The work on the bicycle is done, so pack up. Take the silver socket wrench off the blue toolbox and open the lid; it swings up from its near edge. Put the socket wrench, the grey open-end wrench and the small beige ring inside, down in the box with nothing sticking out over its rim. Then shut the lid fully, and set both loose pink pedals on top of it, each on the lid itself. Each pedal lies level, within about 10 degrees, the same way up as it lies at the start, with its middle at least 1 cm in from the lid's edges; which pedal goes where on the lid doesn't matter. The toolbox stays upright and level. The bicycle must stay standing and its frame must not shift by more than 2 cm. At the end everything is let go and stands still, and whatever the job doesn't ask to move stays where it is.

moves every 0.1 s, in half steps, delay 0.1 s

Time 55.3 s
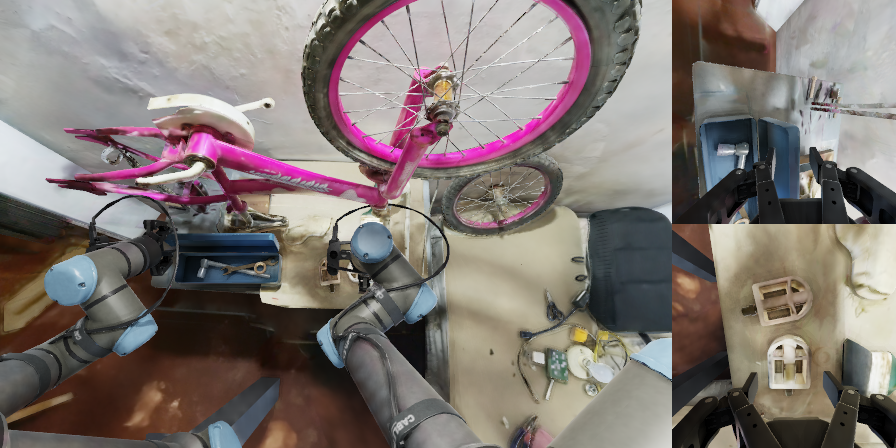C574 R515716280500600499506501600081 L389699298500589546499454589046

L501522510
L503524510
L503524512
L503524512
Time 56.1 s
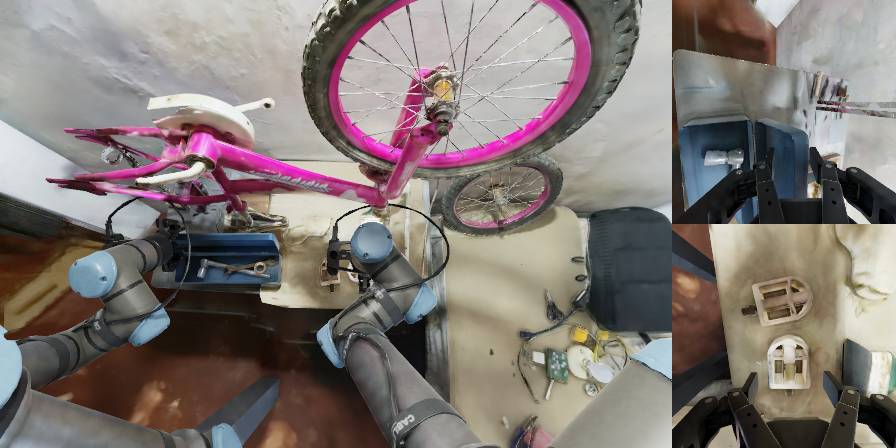C574 R515716280500600499506501600081 L390708302500589546499454589046

L502506504
L499494492
L500488484
R502510500 L499484476
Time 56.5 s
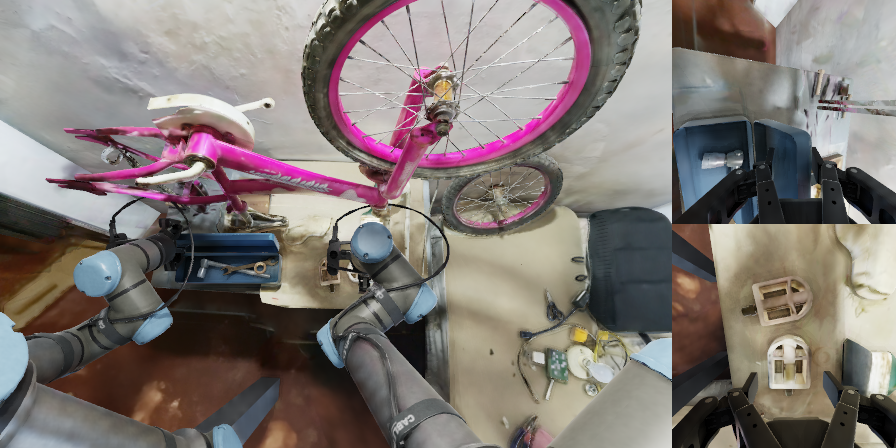C574 R515716280500600499506501600081 L390708301500589546500454589046

R502520500500504500500 L499484476
R502528500 L499486474
R504528500 L499486474
R504528500 L499488472
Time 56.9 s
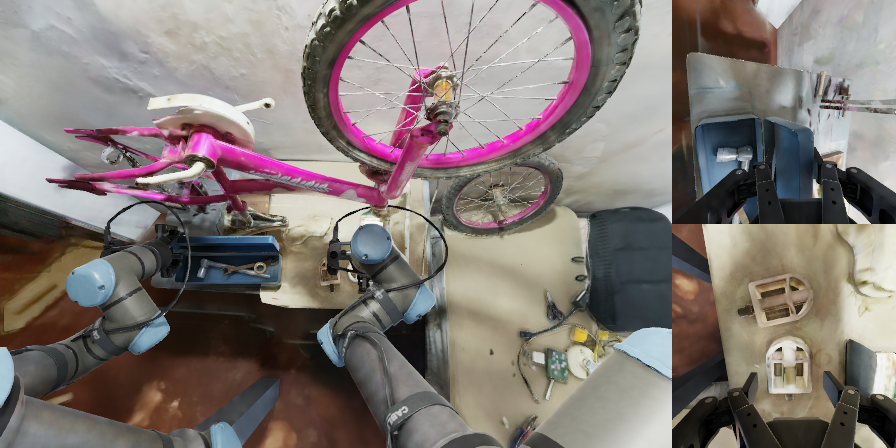C574 R515720280500600499508501600081 L391706296500589546500454589046

R504528500500502500500 L499488474
R502530500 L499490472
R502528500 L499490474
R502528500 L499492472
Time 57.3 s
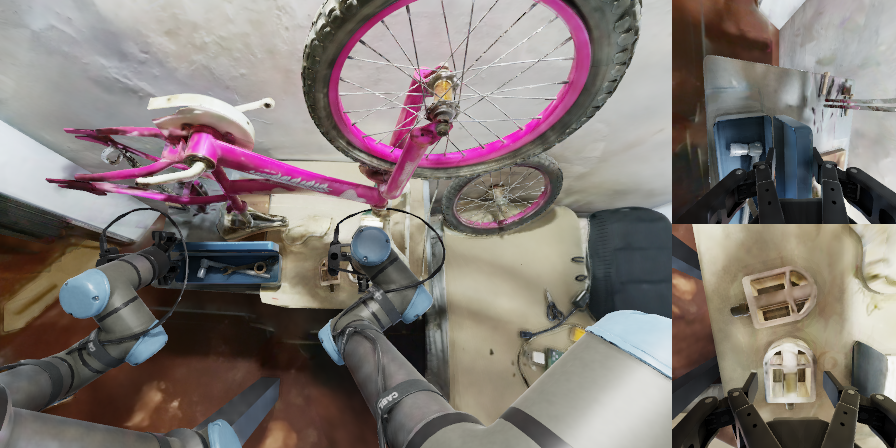C574 R515725280500600499508501600081 L390704292500589546500454589046

R502528500 L499492474
R502524500 L499494472502500500494
R502518500 L499496472502500500494
R500510500 L499500472500500500491
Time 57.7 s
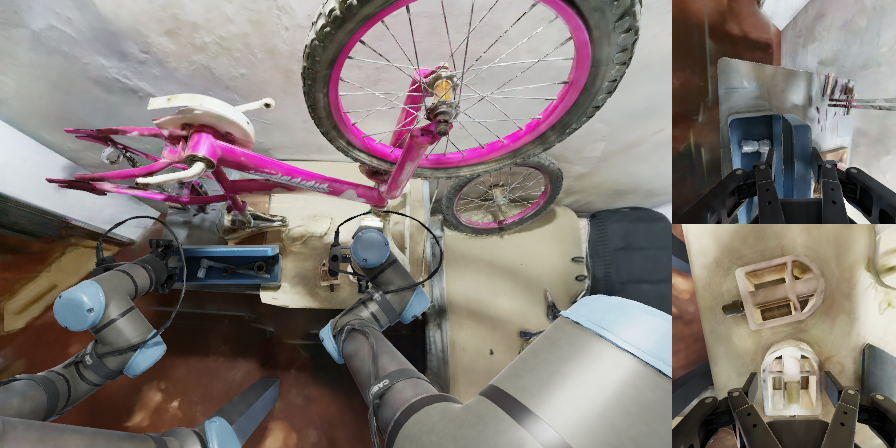C574 R515729280500600499508501600081 L390703287500588547500453588043

R500508502 L499502472
R500502502500502500460 L499506474500500500495
R500500502500502500460 L499510474
R502500500500502500460 L500516480
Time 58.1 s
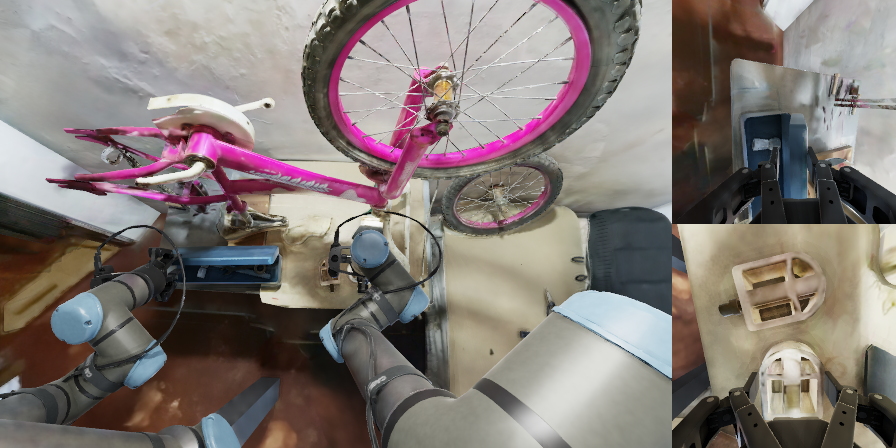C574 R515730280500600499509501600073 L390704282500588547500453588035

R502500500500500500460 L500518482
R502500500500500500460 L501520490500500500505
R502500500500500500460 L499518494500500500505
R500490500 L500518496500500500508
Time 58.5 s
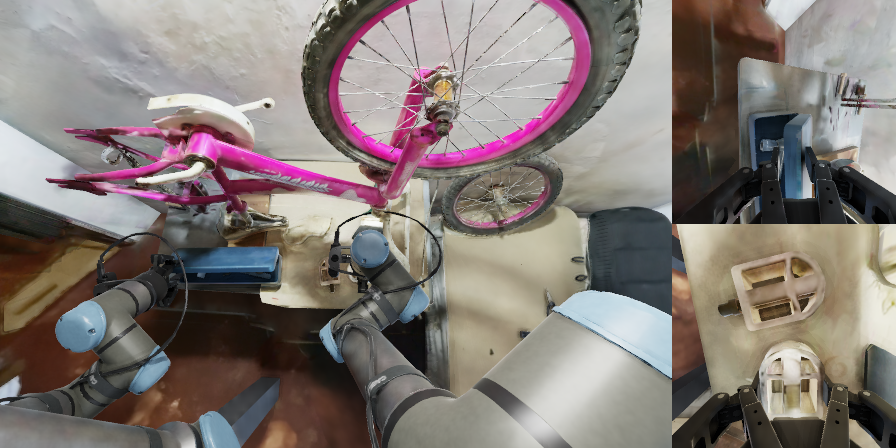C574 R515730280500600499509501600067 L390708279500588547500453588039

R500480500 L500518496
R500472500 L499522494500500500507
R500472500 L499524494
R500472500 L500524496500500500509
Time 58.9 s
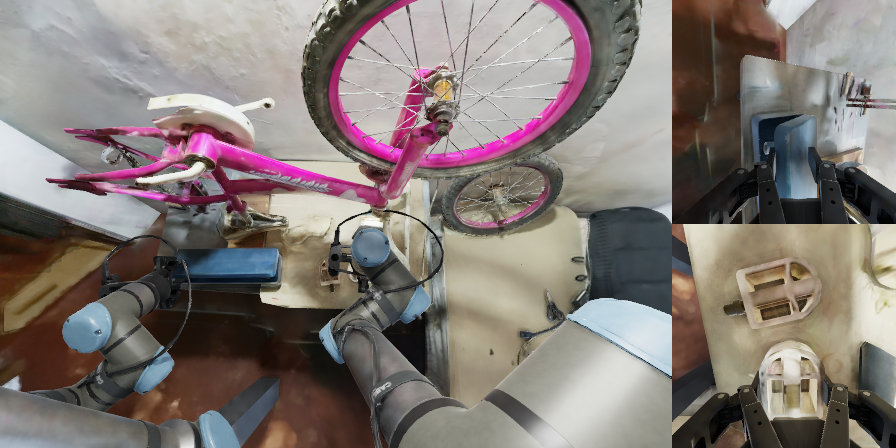C574 R515727280500600499509501600067 L390711278500588547500453588045

R500472500 L500524498500500500505
R500472500 L499522494500500500509
R500472500 L499518490
R500482500 L499510492
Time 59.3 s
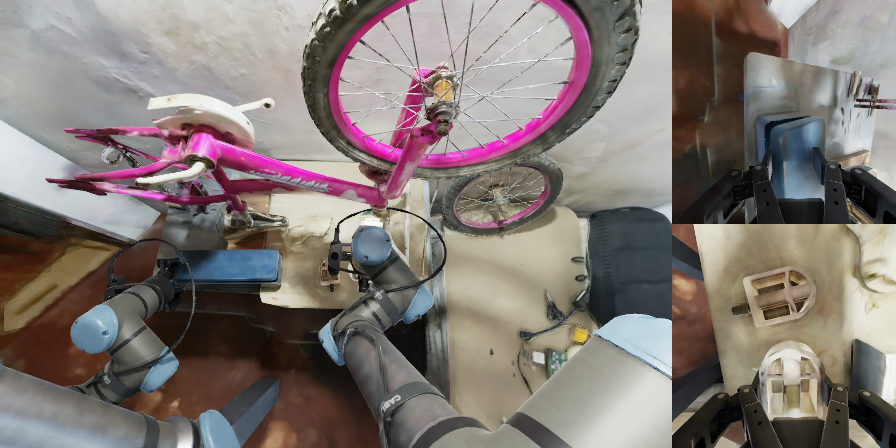C574 R515722280500600499509501600067 L390715277500588547500453588054

R500484500 L501504490
R500484500 L501500488
R500482500 L500500486
R500482500 L499498488
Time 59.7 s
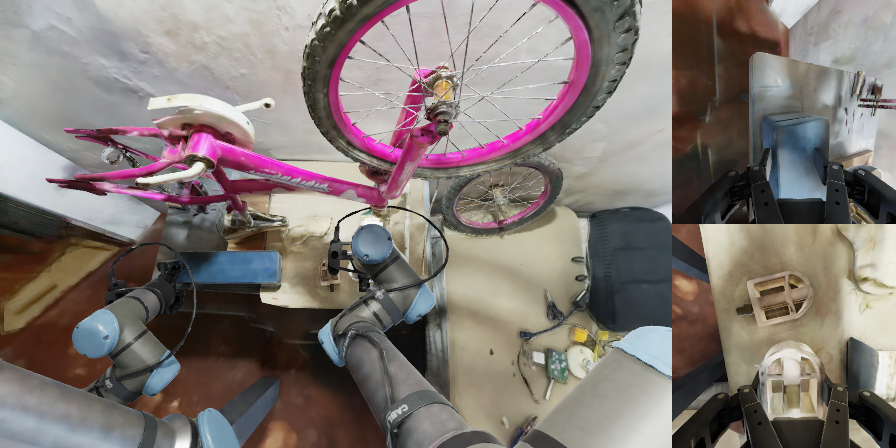C574 R515719280500600499509501600067 L390716275500588547500453588056

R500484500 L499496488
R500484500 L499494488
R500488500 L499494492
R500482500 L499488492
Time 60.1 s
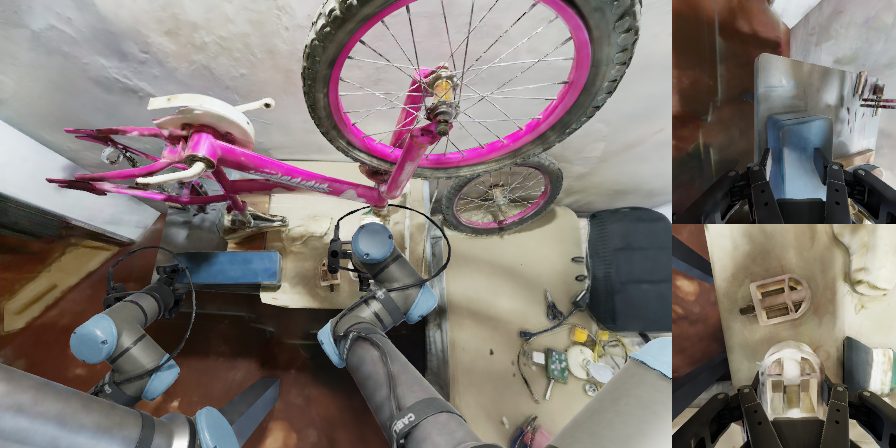C574 R515716280500600499509501600066 L390716273500588547500453588056

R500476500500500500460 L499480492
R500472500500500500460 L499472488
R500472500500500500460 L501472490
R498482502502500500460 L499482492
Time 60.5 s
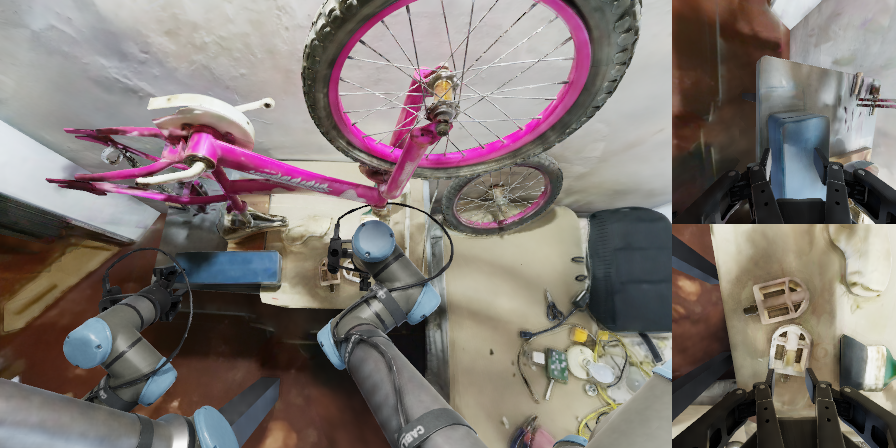C574 R516713280500600499509501600036 L390712271500588547500453588056

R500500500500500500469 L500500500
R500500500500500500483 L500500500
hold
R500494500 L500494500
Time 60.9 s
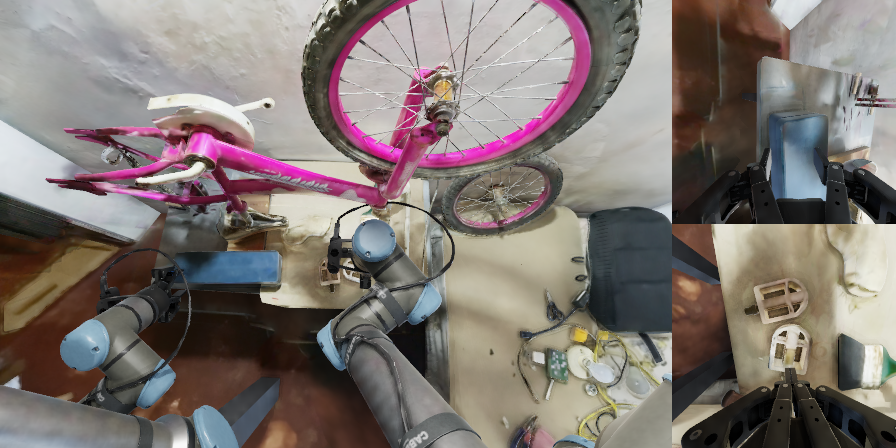C574 R516711280500600499509501600000 L390711271500588547500453588056

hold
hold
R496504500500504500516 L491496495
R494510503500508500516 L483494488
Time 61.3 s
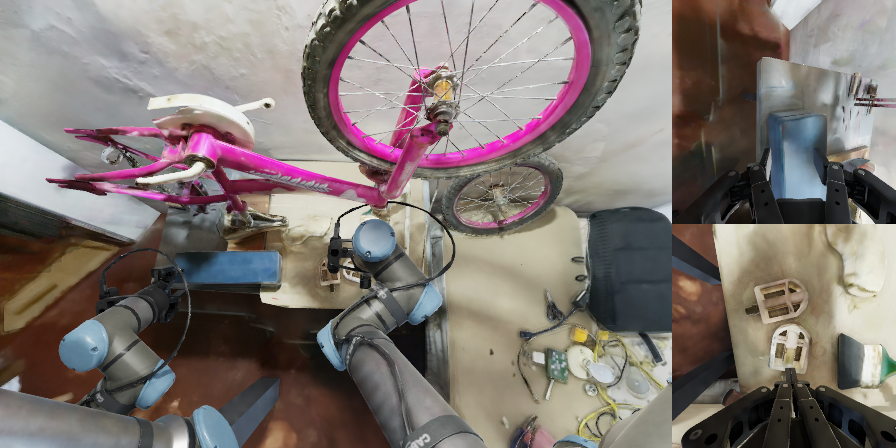C574 R516711280500600499509501600001 L390711271500588547500453588056

R490516503500510500531 L474492485
R488518501500510500519 L476492485
R488516501500510500531 L476492487
R490516501500510500519 L476492485
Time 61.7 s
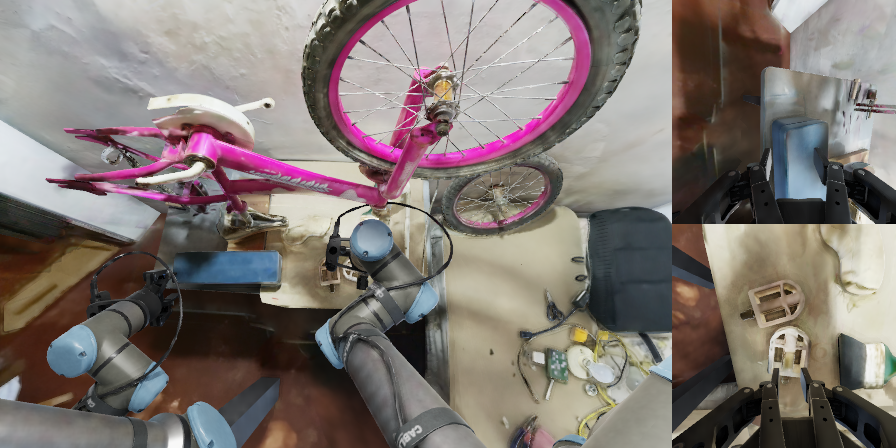C574 R514713280500600499515501599031 L386710268500588547500453588056

R490516501500510500531 L474494485
R490518501500510500519 L474492485
R488520501500510500530 L476492485
R490524501500510500517 L476492485
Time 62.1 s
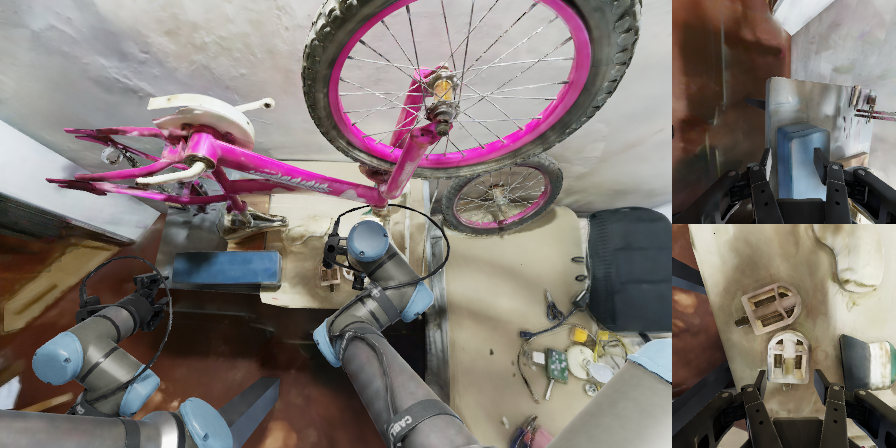C574 R513716280500600499522501598063 L382708266500588547500453588056

R492526501500506500515 L476494485
R496528500 L474492485
R496530500 L474492485
R498530498 L476492485
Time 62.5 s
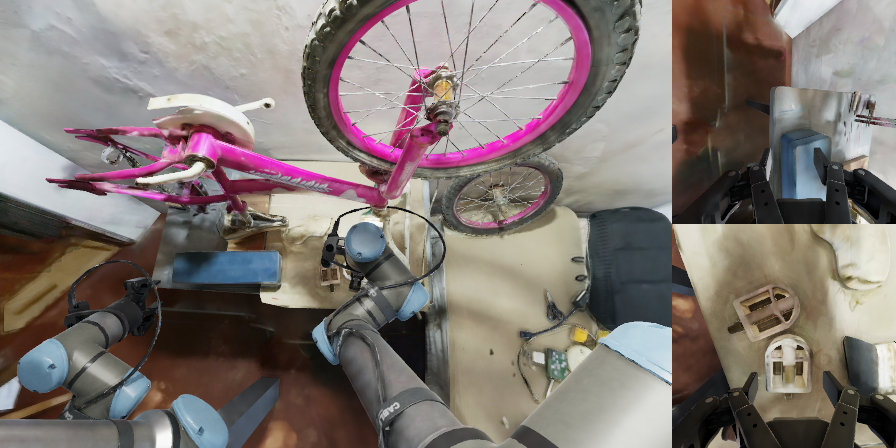C574 R512721281500600499525500597080 L377707263500588547500453588056

R498530498 L476494487
R498530498 L476492485
R498530498 L474492485
R498530498 L474492485
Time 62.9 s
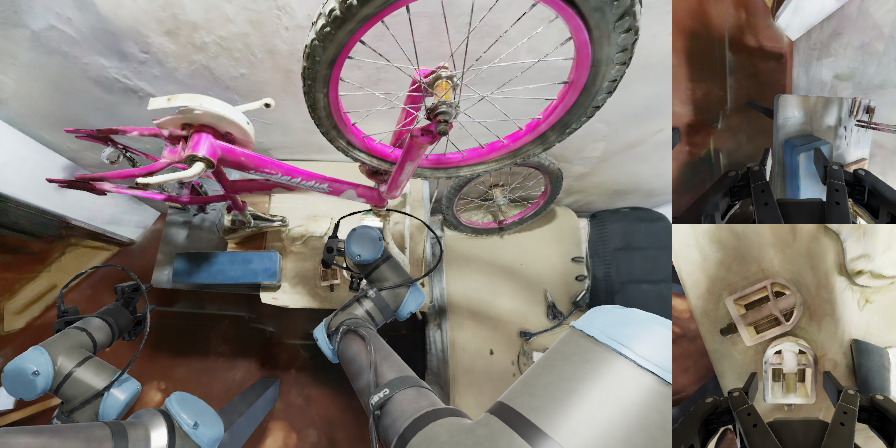C574 R512726281500600499525500597080 L373706260500588547500453588056

R498524500 L476492487
R498520498 L474492487
R498512500 L474492487
R498508498 L474492485
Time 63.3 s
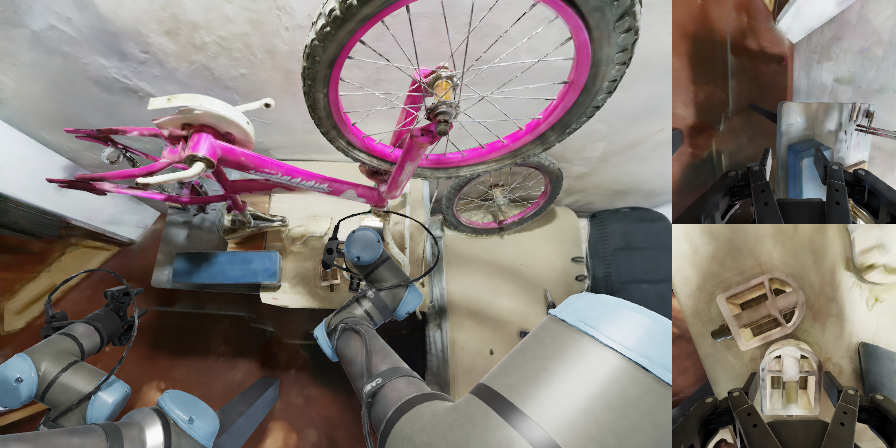C574 R512729281500600500525500597080 L369705258500588547500453588056

R500504498500500500460 L474492485
R498502498500502500460 L474492485
R500502498500502500460 L474492487
R500502498500500500460 L474492487
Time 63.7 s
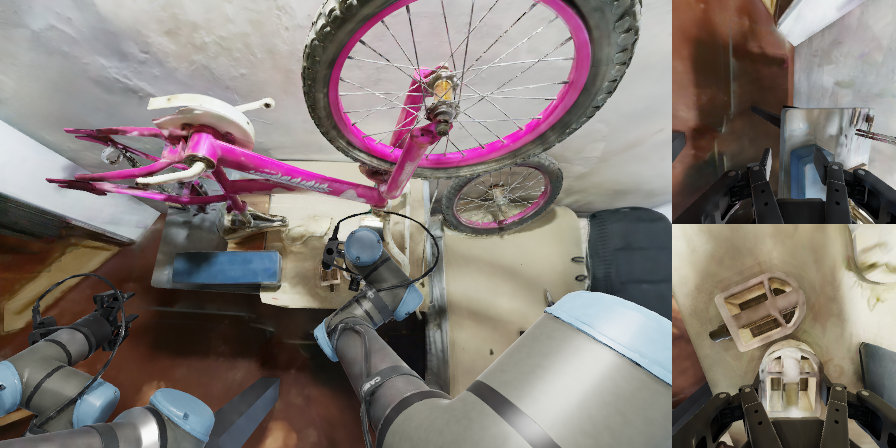C574 R512730281500600500526500597065 L364703255500588547500453588056

R500502498500498500460 L474492485
R500502498500498500460 L474492485
R500492500 L474492485
R500484500 L474492487
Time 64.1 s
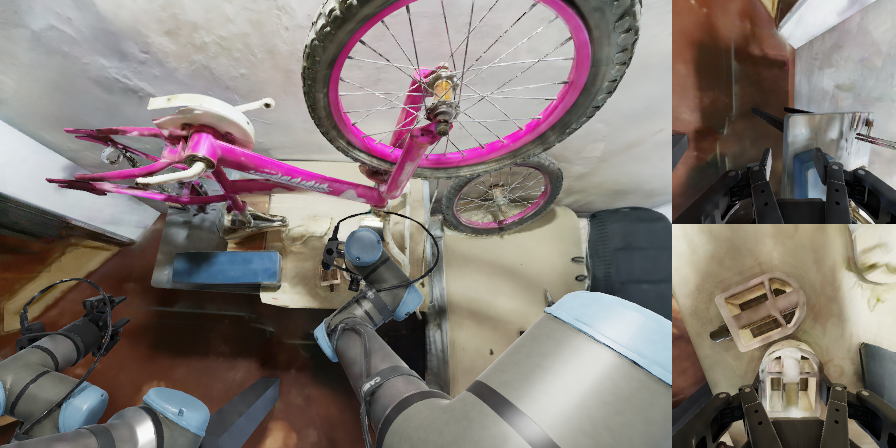C574 R512730281500600500525500597065 L360702252500588547500453588056

R500474500 L474492485
R500472500 L474492485
R500470500 L474492485
R500470500 L474492487
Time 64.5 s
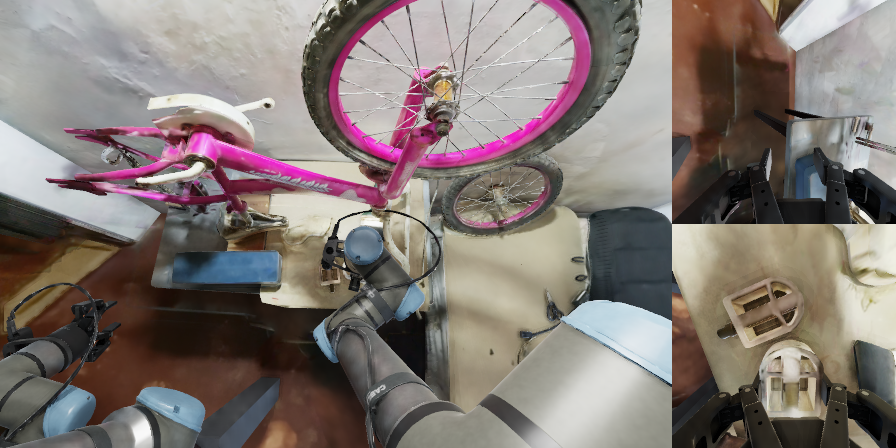C574 R512726281500600499525500597065 L356701249500588547500453588056

R498470500 L474492487
R498472500 L474492487
R500482500 L483494490
R500482500 L485494492
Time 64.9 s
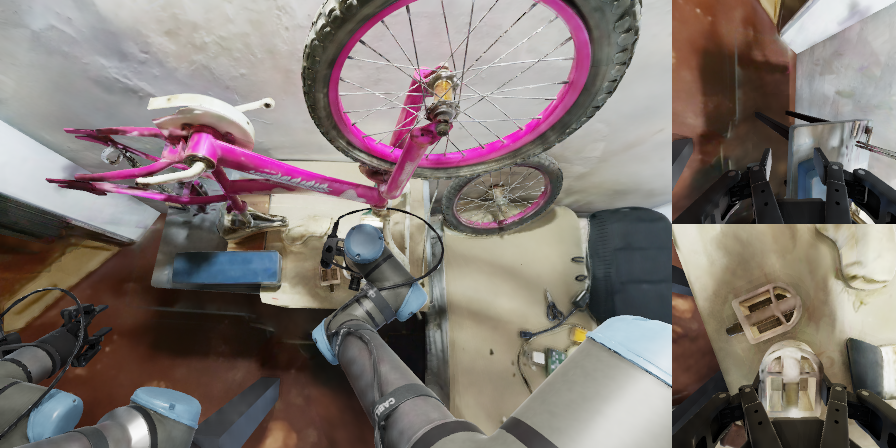C574 R512721280500600500525500597065 L351700247500588547500453588056

R500482500 L485494492
R500480502 L483494490
R500482500 L483494492
R500484502 L485496492
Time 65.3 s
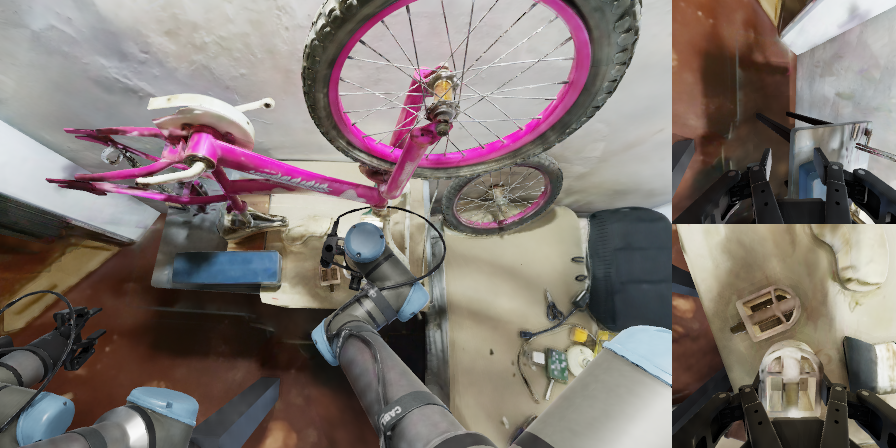C574 R512718280500600499525501597065 L349699245500588547500453588056

R500482502 L485496492
R500486502 L487496491
R498488502 L492496497
R498490502 L492496497
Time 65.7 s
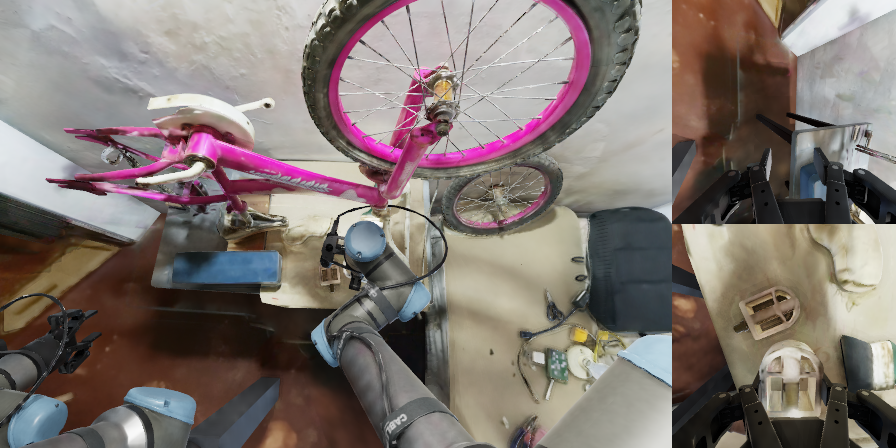C574 R512716280500600499525501597065 L347698244500588547500453588056

R498488502 L494498497
R498488502 L491496495
R498488502 L491496495
R498490502 L491496495
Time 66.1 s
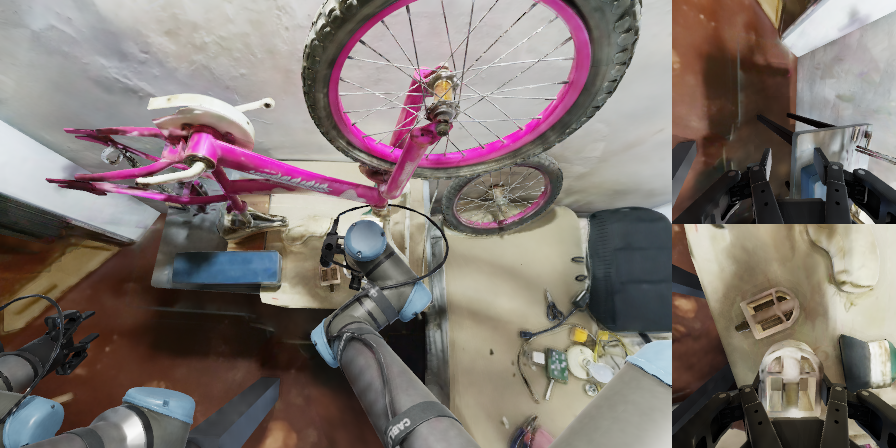C574 R512715280500600499525501597065 L346698243500588547500453588056

R498490502 L492498497
R498490502 L494498497
R498492502 L494498499
R498492502
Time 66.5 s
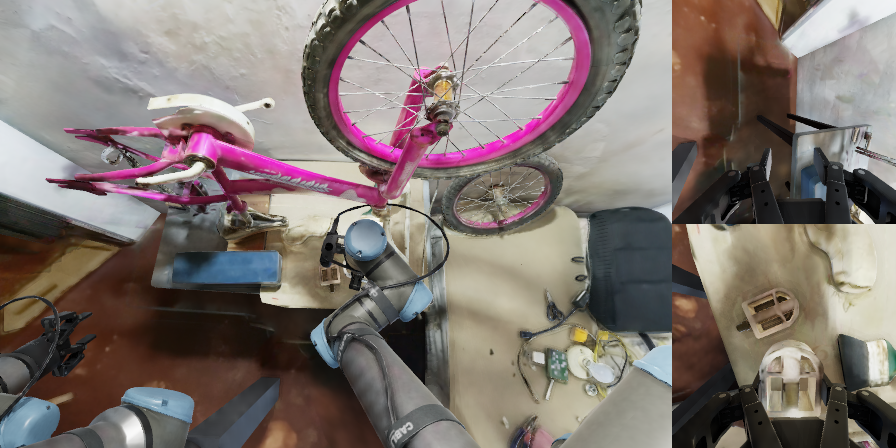C574 R512714280500600499525501597065 L344698242500588547500453588056

R498494502
R498492502
R498492502
R498490502
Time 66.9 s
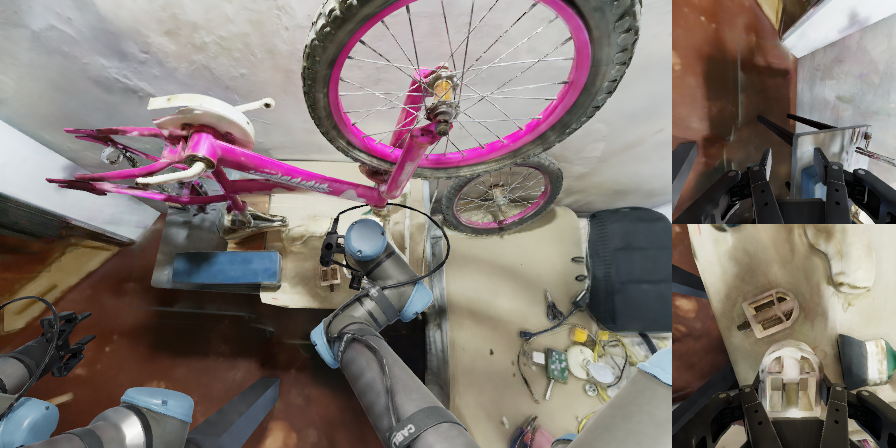C574 R512713280500600499525501597065 L344698242500588547500453588056

R498490502
R498490502
R498490502
R498492502
